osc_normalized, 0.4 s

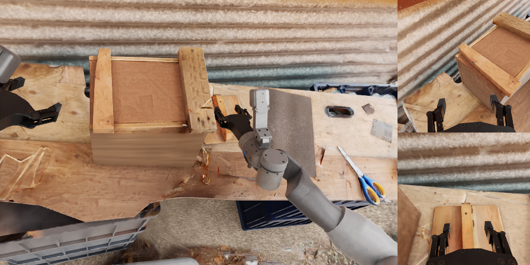R 565 -160 60, 85 10 -52, 12 -99 1, 55. L 464 295 282, 67 -52 -53, -60 -80 1, 72. Camera 144 201 871, 38 -29 -88, -10 -96 27

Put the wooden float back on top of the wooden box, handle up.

[-0.004, 0.007, -0.172, 0.008, 0.014, -0.011, 0.56, 0.000, 0.000, 0.000, 0.000, 0.000, 0.000, -1.00]
